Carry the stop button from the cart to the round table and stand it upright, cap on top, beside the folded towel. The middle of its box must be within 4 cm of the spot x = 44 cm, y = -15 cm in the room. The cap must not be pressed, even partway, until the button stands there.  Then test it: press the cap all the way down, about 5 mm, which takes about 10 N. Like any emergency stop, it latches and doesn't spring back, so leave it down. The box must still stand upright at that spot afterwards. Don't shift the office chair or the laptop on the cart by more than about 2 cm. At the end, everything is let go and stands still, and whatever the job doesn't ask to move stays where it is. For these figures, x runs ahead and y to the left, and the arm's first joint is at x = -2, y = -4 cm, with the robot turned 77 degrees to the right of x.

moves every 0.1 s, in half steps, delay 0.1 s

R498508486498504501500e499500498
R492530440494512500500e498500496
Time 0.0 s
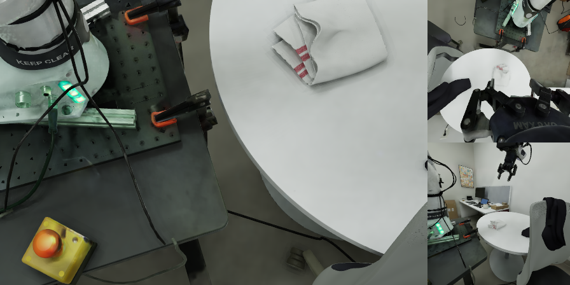C571 R549596339472595511455477586088e449516340

R480562374488526503500e498500490
R455600300482542503500e496500484
R414632243478556505500e491500478
R425604306484544502500e489500483
R385618299482548503500e482500484
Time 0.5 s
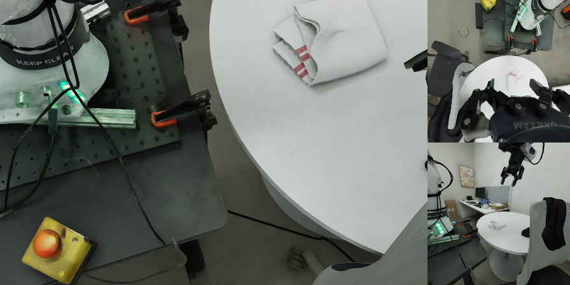C571 R542610310471595509474483595088e449517338

R340630294479550507500e477500481
R368602345481540506500e479500487
R316620341483546507500e476500484
R277630355482550508500e470500486
R322602397485538506500e475500491
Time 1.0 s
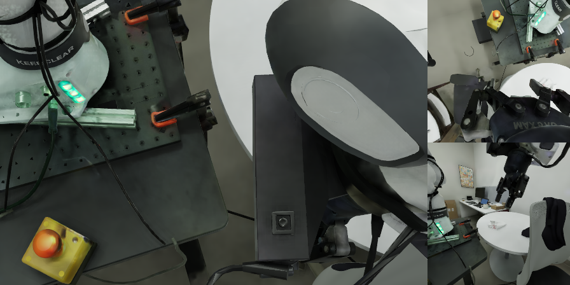C571 R510634272468595508507494600088e446517334

R288612418489542505500e470500491
R274614452489544505500e466500492
R252622478491546504500e465500493
R317590498494534502500e471500497
R341580523496532500500e472500501
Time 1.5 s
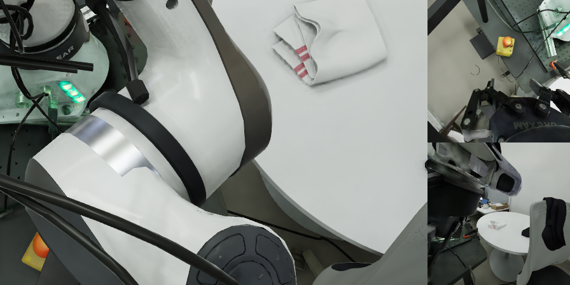C571 R470654260466593512531499595088e443517331

R372568536495528498500e475500502
R385562542495526498500e476500504
R413546536495520498500e480500504
R451526523495512498500e487500505
R482510508495506498500
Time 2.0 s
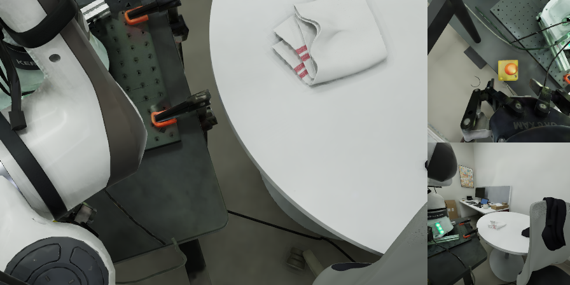C571 R446666267469593518546499589088e439517330

hold
R503498497
R503498497
R500498496
hold
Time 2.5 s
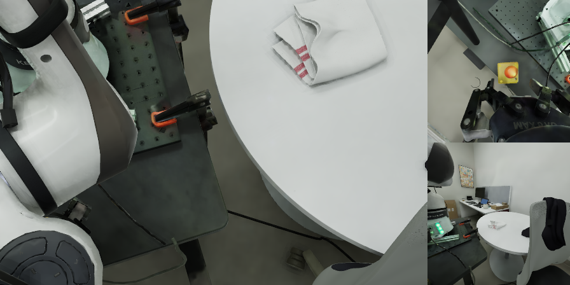C571 R445667267470594517548499588088e438517331

hold
hold
hold
hold
hold
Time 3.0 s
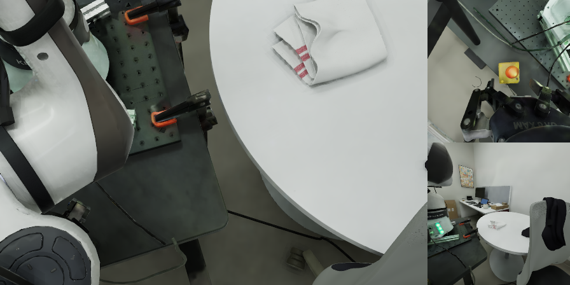C571 R445667267470594516548500588088e438517331

hold
hold
hold
hold
R499530507501496502500
R498556512501492502500
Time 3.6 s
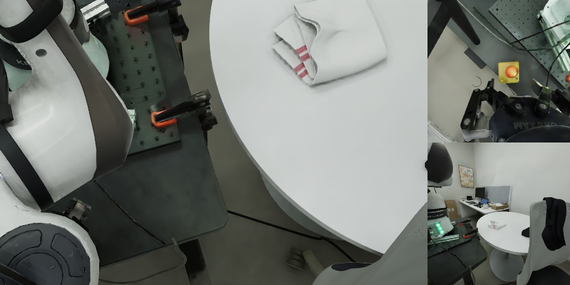C571 R445667267470594516548500588088e439517330

R493572514501492502500
R485576511503492503500
R481566506503496503500
R480554500
R481542495
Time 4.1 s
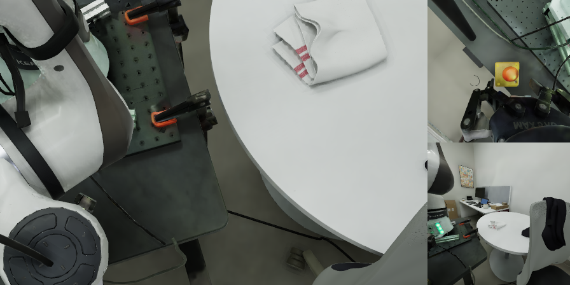C571 R445676270471594515544500590088e443518325

R482532494
R484528494
R486524493
R484524494
R484526494
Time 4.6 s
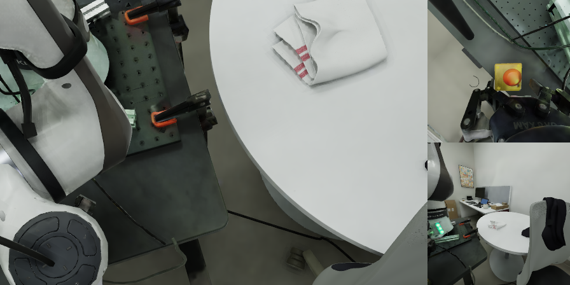C571 R444680271470594515544500590088e447520320

R482528494
R483532496
R483526496
R485520495
R486514493
